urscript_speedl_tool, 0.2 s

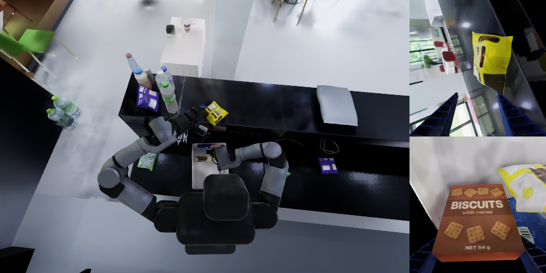R 105 1159 344, -2 93 36, -100 0 -3, 96. L 3 793 446, 62 50 60, -36 86 -35, 61. Camera 1281, 1 93 36, 100 -1 0

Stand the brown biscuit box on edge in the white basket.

speedl(in_tool([0.002, 0.003, 0.001, 0.00, 0.00, 0.00]), a=5) # right
rq_move(33) # right
speedl(in_tool([0.000, 0.000, 0.000, 0.00, 0.00, 0.00]), a=5) # left
rq_move(104) # left
